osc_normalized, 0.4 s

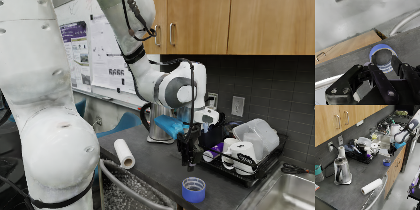R 394 1 146, -1 1 -100, 34 94 1, 36. Camera -99 -395 520, 65 72 -25, 74 -67 -1

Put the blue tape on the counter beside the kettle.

[0.065, -0.077, -0.171, 0.002, 0.002, -0.034, 0.21]
